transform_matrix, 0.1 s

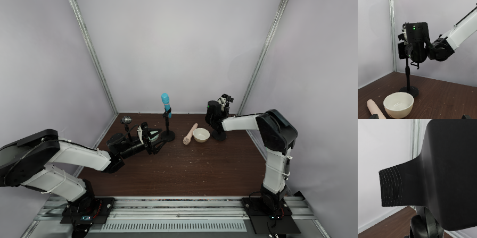R 468 -306 251, 69 -73 -2, -72 -69 7, 25. L 220 81 249, 41 -89 18, -91 -42 0, 73. Camera -187 11 670, 79 -2 -62, -1 -100 2
right matrix: 0.061 -0.725 0.686 0.468 0.037 -0.685 -0.727 -0.306 0.997 0.070 -0.015 0.251; gripper: 0.025
left matrix: -0.071 -0.908 0.413 0.220 0.162 -0.419 -0.893 0.081 0.984 0.003 0.176 0.249; gripper: 0.073

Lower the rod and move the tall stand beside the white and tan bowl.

right matrix: 0.169 -0.710 0.683 0.466 0.102 -0.677 -0.729 -0.307 0.980 0.193 -0.042 0.220; gripper: 0.000
left matrix: -0.069 -0.908 0.413 0.220 0.161 -0.419 -0.894 0.081 0.985 0.005 0.175 0.248; gripper: 0.074
